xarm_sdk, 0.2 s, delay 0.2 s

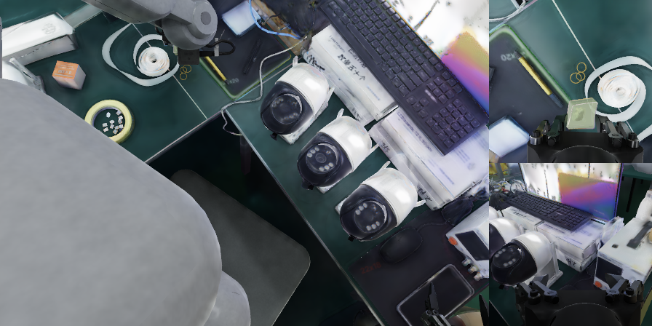R 295 -447 218, 76 32 -57, 37 -93 -3, 89. L 462 313 78, 18 32 -93, -64 76 14, 44. Camera 104 -115 1075, 19 13 -97, 57 -82 0
right.set_servo_cartesian([294.6, -446.6, 217.6, -177.5, -55.4, 19.6])
right.set_gripper_position(850)
left.set_servo_cartesian([462.2, 313.1, 78.3, 171.7, 19.8, -142.7])
left.set_gripper_position(422)

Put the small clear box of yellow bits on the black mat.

left.set_servo_cartesian([516.0, 278.0, 61.1, 172.0, 20.1, -119.0])
left.set_gripper_position(0)
